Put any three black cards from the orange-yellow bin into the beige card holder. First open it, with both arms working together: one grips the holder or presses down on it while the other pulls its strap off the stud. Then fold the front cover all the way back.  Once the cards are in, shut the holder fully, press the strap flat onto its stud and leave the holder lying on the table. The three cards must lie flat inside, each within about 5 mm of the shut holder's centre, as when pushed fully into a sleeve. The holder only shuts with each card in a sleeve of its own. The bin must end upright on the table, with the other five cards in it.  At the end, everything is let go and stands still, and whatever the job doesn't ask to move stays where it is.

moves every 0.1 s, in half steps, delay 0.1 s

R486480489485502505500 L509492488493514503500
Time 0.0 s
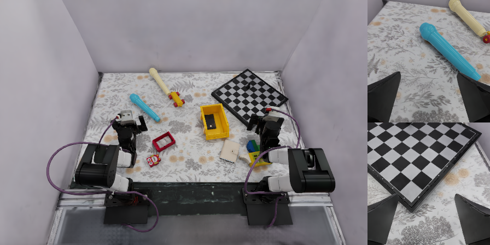C559 R598725383519527594598498480092 L436720384487512598599495514092

R470460477471506510500 L518484477487530505500
R460436468460510513500 L530474468480544506500
R453430463455512516500 L535474463477552509500
R456476443439516517500 L545494463467558511500
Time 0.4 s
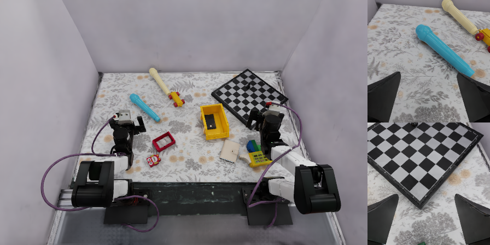C559 R593714383518533593598501481092 L437714381496513599600496504092

R456514424427518514500 L550504462462560512500
R450530415427520514500 L553508457460562511500
R443528415431520513500 L554506451463562510500
R443532415436522512500 L556506445467562511500
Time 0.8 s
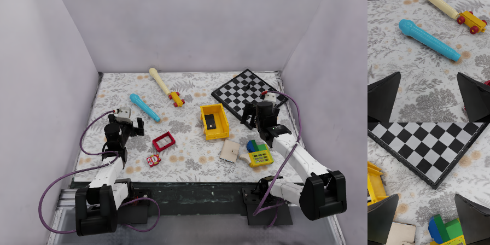C559 R583710377516559579598504478092 L441712376518527595598500481092

R441530417440522511500 L557504441471560510500
R462522434457520507500 L547502449480548508500
R461516438459520507500 L547500445483548511489
R454512440461520508500 L548498441485548513489
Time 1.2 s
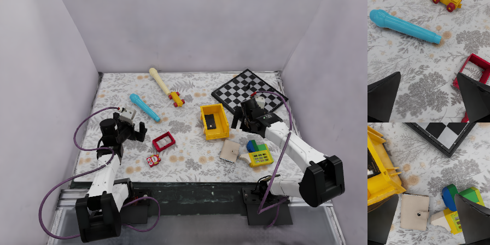C559 R572715368515579560596503473092 L446713369538540583591500459091

R457504455468516507500 L542492452491540512492
R451514454467514509500 L547494445491544512491
R451524452465514510500 L552502434491548514491
R453546465473512508500 L563504424488556516486
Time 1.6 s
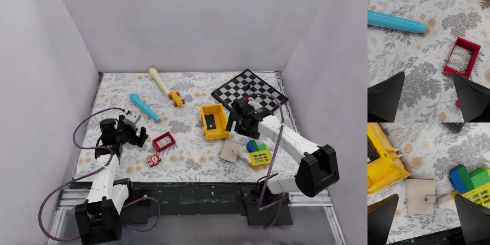C559 R566717362515588545594501467092 L451714363548549573583502444077

R458564476483508504500 L566504419488558518491
R474550486493506503500 L549498439491546512494
R487532493 L547502437491544512491
R492510500 L548502433489546512492
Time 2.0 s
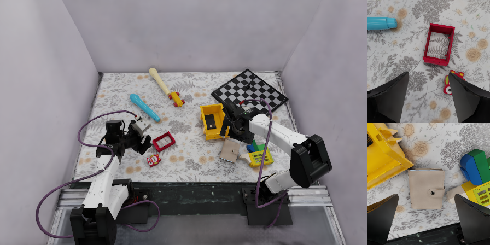C559 R560725358514592535593499464092 L458716353559558557568504426065

R493502503 L559502423488552516486
R496502499 L560502417486556515491
R499504496 L538498441491538512494
R499504496 L527502447491532512491
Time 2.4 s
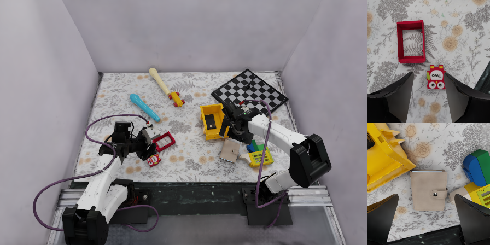C559 R560726359514592536593501463092 L467717343566565537547503412050

R499504496 L523502452493528513492
R501502496 L527500453493530513494
R503502497 L520496466496524509500
R505502497 L514494474496518509492
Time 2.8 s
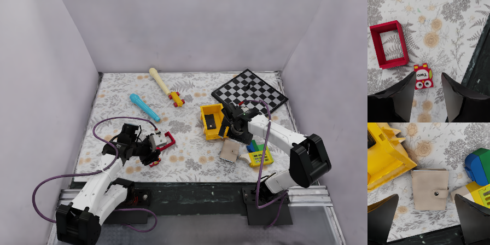C559 R559726359513592536593501463092 L472719336567570524533501406042

R505502497 L511494480496516507492
R504502499 L513494478496516507494
L513494478496514507500
L512494482497514505500
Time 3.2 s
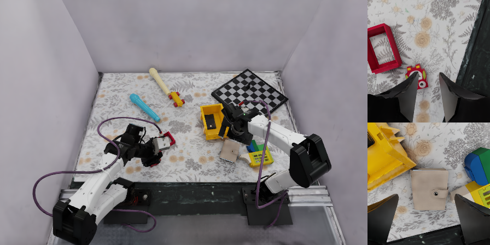C559 R559726358514592536593501463092 L474720332567573518525500403035

L512492484497512505500
L511492486497510505500
L512492484497510505500
L507490489497508503500
